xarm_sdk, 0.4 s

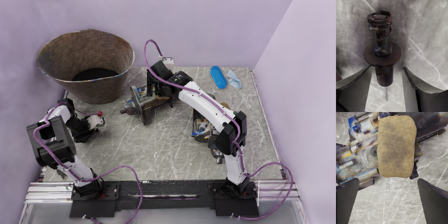R 391 19 221, 68 12 -73, 7 -99 -9, 88. L 259 404 20, 10 -23 -97, -92 -40 0, 45. Camera -165 20 960, 52 -3 -86, -1 -100 3
right.set_servo_cartesian([391.3, 18.7, 221.0, -173.0, -43.1, -0.6])
right.set_gripper_position(844)
left.set_servo_cartesian([259.0, 404.0, 19.7, 179.9, -14.7, -66.6])
left.set_gripper_position(436)

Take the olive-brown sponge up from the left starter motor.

right.set_servo_cartesian([397.5, 15.0, 221.0, -174.1, -44.5, -1.9])
right.set_gripper_position(850)
left.set_servo_cartesian([258.2, 404.2, 19.7, 179.5, -14.5, -65.9])
left.set_gripper_position(448)
